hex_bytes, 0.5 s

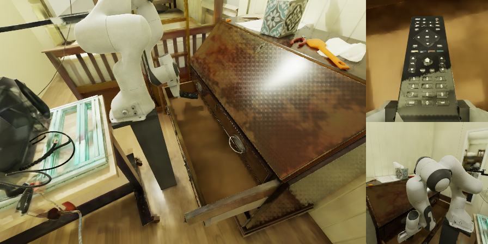R -85 630 935, 23 97 -3, 1 -4 -100, 55. Camera 772, -6 70 71, 100 9 0

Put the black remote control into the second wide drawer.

8EA788B2A80F88B801D27
